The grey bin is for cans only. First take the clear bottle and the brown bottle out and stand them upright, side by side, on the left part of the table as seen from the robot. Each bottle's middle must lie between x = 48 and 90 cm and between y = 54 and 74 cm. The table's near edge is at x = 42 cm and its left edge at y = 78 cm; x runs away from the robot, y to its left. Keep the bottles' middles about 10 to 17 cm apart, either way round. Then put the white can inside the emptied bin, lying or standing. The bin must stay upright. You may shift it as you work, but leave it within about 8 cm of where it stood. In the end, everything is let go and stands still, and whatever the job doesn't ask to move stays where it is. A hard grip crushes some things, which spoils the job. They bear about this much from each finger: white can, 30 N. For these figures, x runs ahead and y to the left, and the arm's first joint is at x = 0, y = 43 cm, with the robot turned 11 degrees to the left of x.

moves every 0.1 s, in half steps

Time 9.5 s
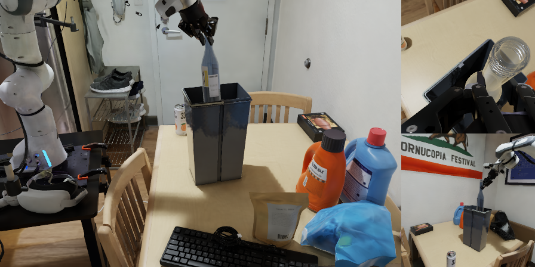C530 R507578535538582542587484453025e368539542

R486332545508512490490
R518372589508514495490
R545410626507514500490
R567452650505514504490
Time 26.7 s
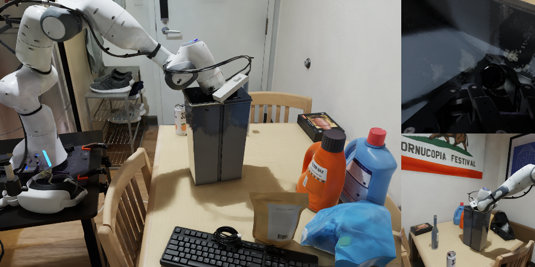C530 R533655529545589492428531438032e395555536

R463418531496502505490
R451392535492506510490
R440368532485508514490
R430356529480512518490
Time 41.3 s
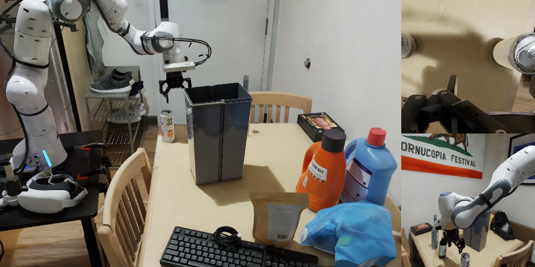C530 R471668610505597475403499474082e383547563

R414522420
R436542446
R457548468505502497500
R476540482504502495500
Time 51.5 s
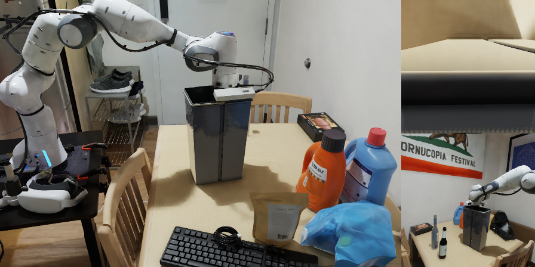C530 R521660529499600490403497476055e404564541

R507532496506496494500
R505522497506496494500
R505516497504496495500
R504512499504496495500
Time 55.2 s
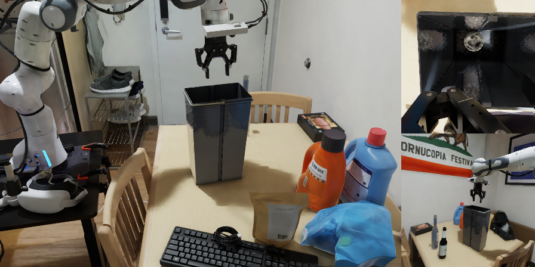C530 R515609535505599490404502473068e391551544

R496478491492502503500
R496478491492502503500
R496478491492502503500
R498480494
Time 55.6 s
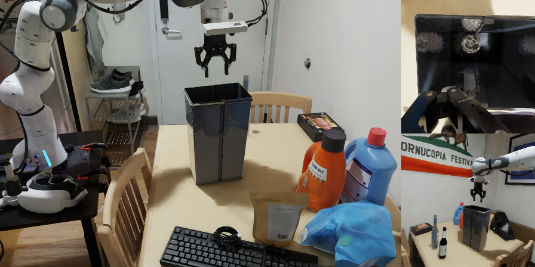C530 R514607534504599488404500473068e391551544

R501488497
R503496498
R504502499
R504504499
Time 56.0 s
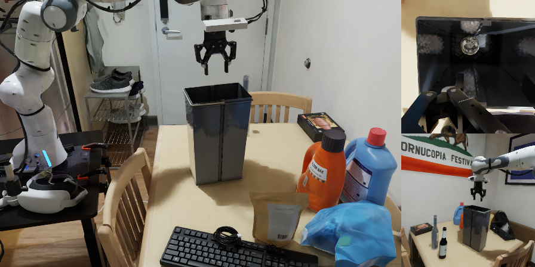C530 R514605534503599486404500474068e392552545

R503504501
hold
hold
hold
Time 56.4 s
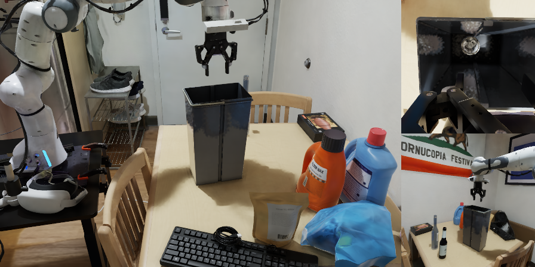C530 R514606534503599486403500474068e392552545

hold
hold
hold
hold
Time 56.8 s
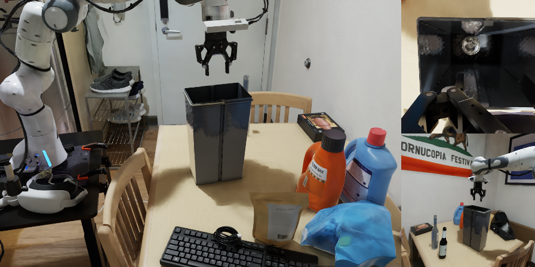C530 R514606534503599486403500474068e392552545

hold
hold
hold
hold
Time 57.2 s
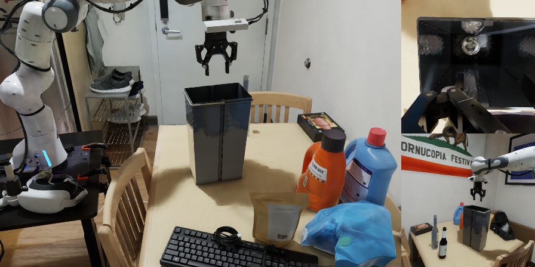C530 R514606534503599486403500474068e392552545

hold
hold
hold
hold
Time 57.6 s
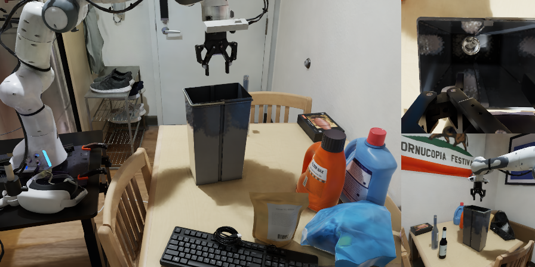C530 R514606534503599486403500474068e392552545

done
